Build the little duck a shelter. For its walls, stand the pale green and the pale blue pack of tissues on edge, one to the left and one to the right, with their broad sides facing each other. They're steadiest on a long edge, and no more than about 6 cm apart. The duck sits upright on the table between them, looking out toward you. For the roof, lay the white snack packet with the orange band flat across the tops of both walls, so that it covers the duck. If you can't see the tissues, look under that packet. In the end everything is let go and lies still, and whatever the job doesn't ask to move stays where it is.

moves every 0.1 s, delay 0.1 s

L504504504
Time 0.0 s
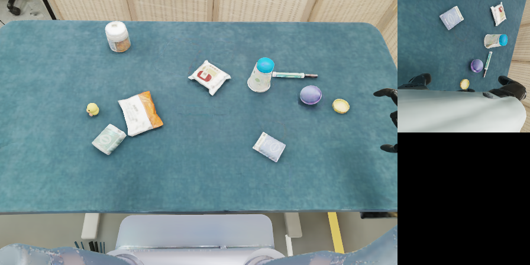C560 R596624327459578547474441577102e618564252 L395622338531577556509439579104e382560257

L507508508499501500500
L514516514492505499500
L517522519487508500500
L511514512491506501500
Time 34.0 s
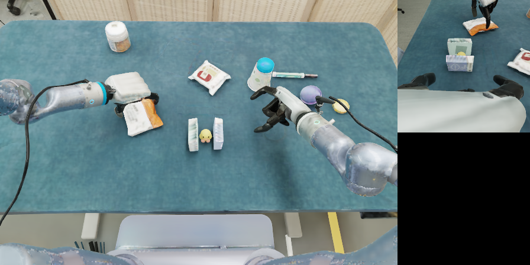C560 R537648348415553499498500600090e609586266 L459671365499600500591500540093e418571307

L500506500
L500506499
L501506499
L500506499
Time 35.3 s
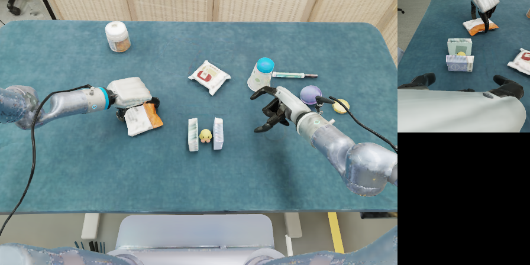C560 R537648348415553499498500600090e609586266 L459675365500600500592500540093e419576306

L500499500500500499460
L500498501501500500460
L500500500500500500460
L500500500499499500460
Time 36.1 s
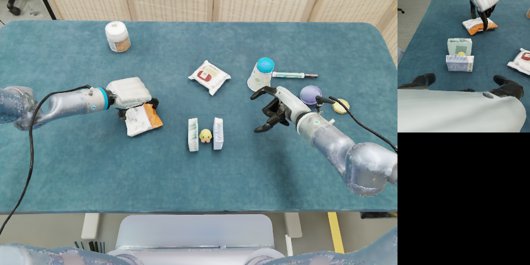C560 R537648348415553499498500600090e609586266 L459673364500600500592500540078e418573306

L520457494500490500490
L528457491499484498490
L527464490498480498490
L530472485496478497490
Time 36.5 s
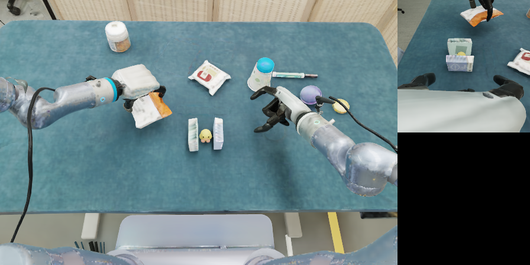C560 R537648348415553499498500600090e609586266 L466660363498600504587500550078e414559307

L532473486498478498490
L533479485499478499490
L533485485499480499490
L521493489499487499490
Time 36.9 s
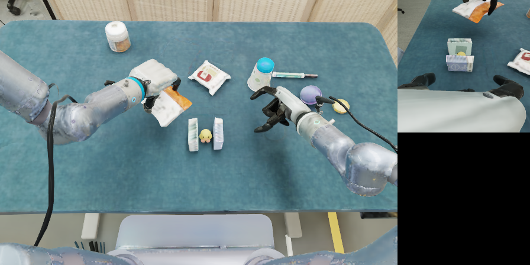C560 R537648348415553499498500600090e609586266 L480649357499600501567500574078e427552312

L522495490499487499490
L527497488500483500490
L525498488499490500490
L520503490499489500490
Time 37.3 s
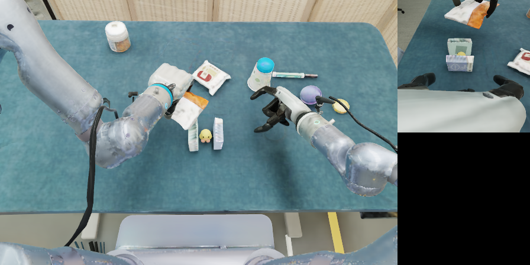C560 R537648348415553499498500600090e609586266 L489646353500600501552499585078e442554315

L523505491500483500490e542525496
L532510485500482500490
L524512488500483500490
L515510491500488500490
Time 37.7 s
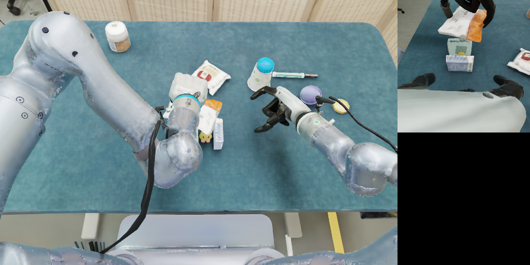C560 R537648348415553499498500600090e609586266 L500649349500600501531499595078e459563313

L511510493499493500490
L508511496500494500490
L508511496500495500490
L506509496500496500490
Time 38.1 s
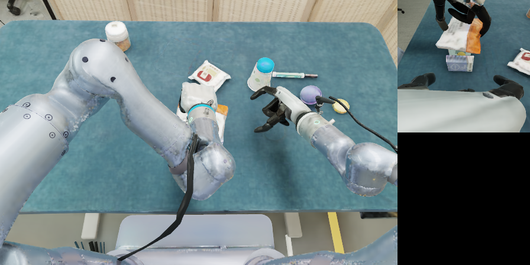C560 R537648348415553499498500600090e609586266 L504653347500600501520499598078e469570309

L505507497
L504507497499497500490
L505507497499497500490
L506507497500498500490
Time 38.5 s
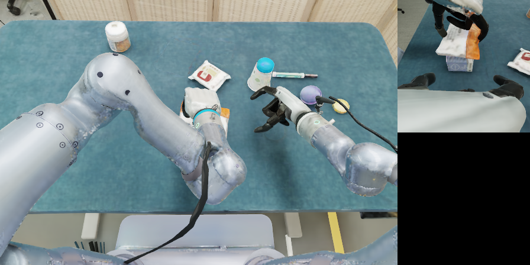C560 R537648348415553499498500600090e609586266 L506656346500600501515499599078e472573307

L505506496500498500490
L503504497
L501502499e505497498
Le504496499
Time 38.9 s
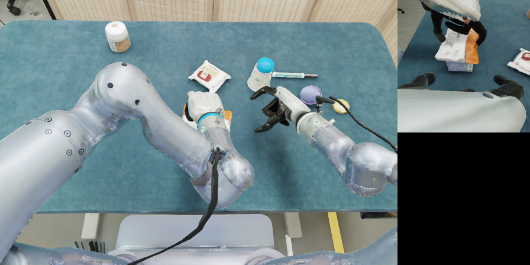C560 R537648348415553499498500600090e609586266 L507658345500600501513499599078e475575305

hold
hold
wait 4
L500504499
L500509498
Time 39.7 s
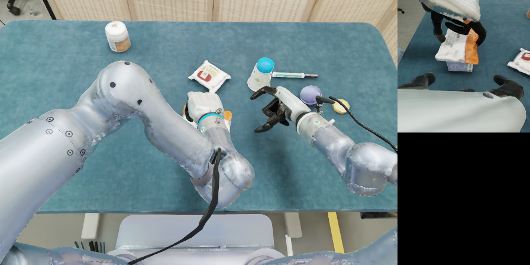C560 R537648348415553499498500600090e609586266 L507658345500600501513499599078e475574305

L501510497
L500508497
L500504499500500500530
L500503498499500500530
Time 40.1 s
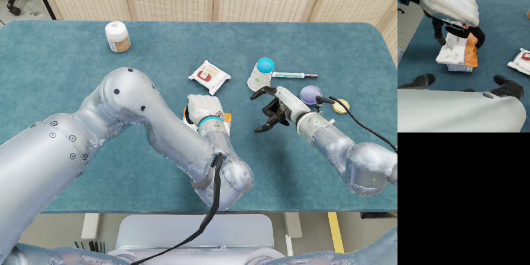C560 R537648348415553499498500600090e609586266 L507661345500600501513499599078e476576304

L500501499499500500522
L500501499500500500506
hold
hold
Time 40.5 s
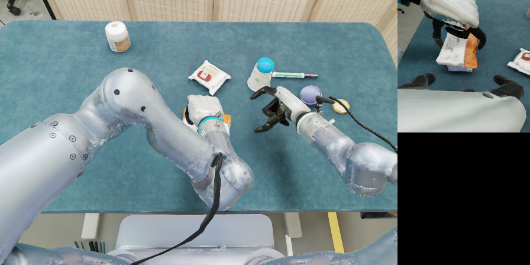C560 R537648348415553499498500600090e609586266 L507661345500600500513500599095e476576304

hold
L498494499
L497487499
L485482502e490481511
L473481504501500498500e480479516
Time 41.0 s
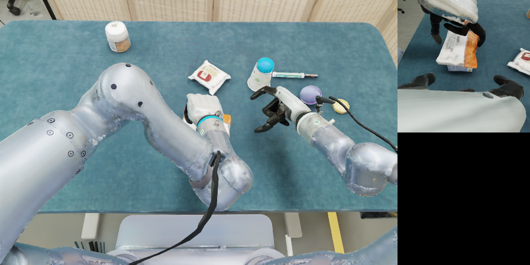C560 R537648348415553499498500600090e609586266 L506658344501600500513499599095e474574305

L470484505
L468490505501500499500
L468495504501501498500
L466498504501500499500
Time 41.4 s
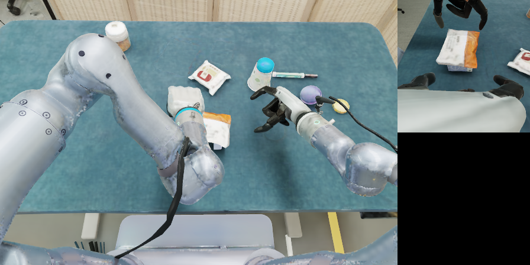C560 R537648348415553499498500600091e609586266 L495653346503600501513498599095e466567311

L478498503
L482496503501500499500
L484494503
L484494503
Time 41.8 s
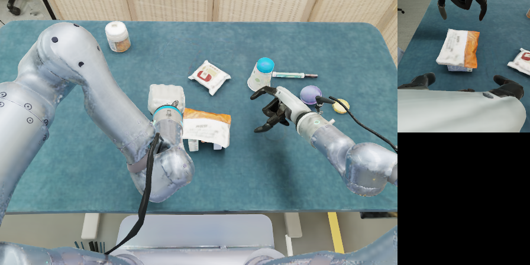C560 R537648348415553499498500600091e609586266 L487652346505600502514497599095e459566313

L488495502501500499500
L490496501
L491497501
L493497502
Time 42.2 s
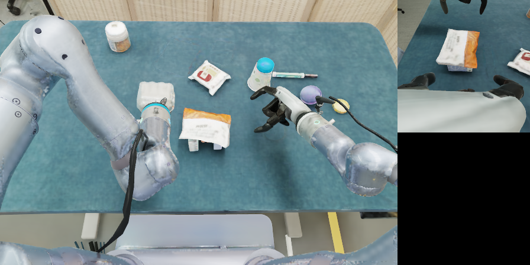C560 R537648348415553499498500600091e609586266 L481651347506600503513496599095e454564314

L492497502501500499500
L492497501e489500501
L494498501
L498498501
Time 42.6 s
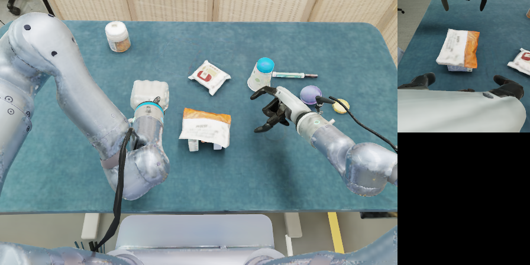C560 R537648348415553499498500600091e609586266 L478650347506600504514495599095e451564314

hold
hold
hold
hold
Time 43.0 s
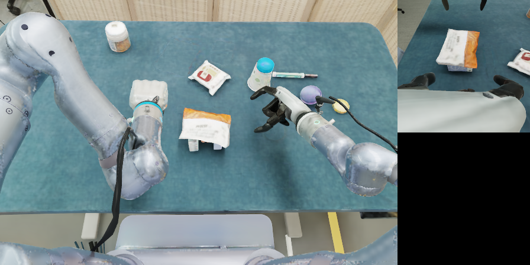C560 R537648348415553499498500600091e609586266 L478649347507600504513495599095e450564314

hold
hold
hold
hold
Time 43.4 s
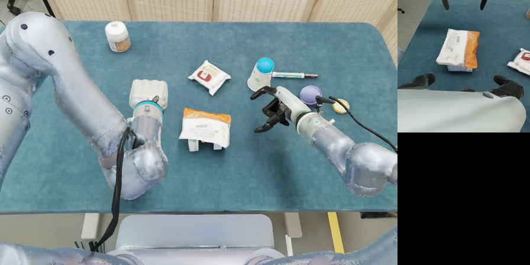C560 R537648348415553499498500600091e609586266 L478649348507600504513495599095e450563314

hold
hold
hold
hold
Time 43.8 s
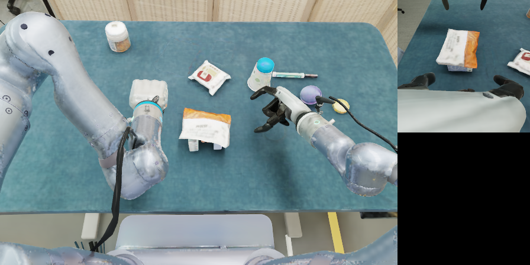C560 R537648348415553499498500600091e609586266 L478649348507600504513495599096e450563314

done
